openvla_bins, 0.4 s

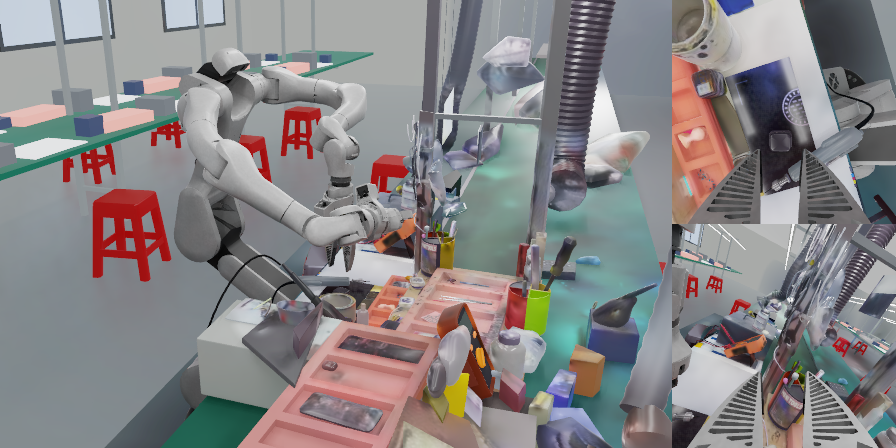R 172 -15 1774, 44 -5 90, 86 -28 -43, 54. L 11 115 1879, -1 94 34, -79 -21 57, 51. Camera 859, 0 -94 -34

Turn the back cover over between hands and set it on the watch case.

128 128 128 128 128 128 119 128 116 124 128 128 128 114
